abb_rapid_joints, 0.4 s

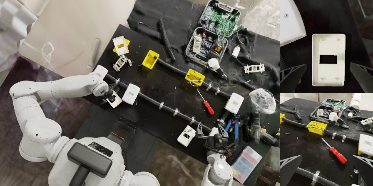R joints 13 30 -36 -112 58 13 23, 359 -422 186, 76 29 -59, 36 -93 1, 89. L joints 66 -35 -36 -119 25 31 -78, 256 143 48, -6 -18 -98, -93 36 -1, 90. Camera 246 -66 1150, 10 5 -99, 46 -89 0
T_ROB_R: MoveAbsJ [12.8,29.8,-35.6,-111.6,58.0,13.2,22.8], vmax, fine, tool0;
T_ROB_R: g_MoveTo 89.2;
T_ROB_L: MoveAbsJ [66.3,-35.5,-35.7,-119.5,25.4,31.5,-77.9], vmax, fine, tool0;
T_ROB_L: g_MoveTo 89.8;

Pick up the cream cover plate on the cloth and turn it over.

T_ROB_L: MoveAbsJ [63.1,-35.8,-32.0,-118.2,25.0,31.0,-77.7], vmax, fine, tool0;
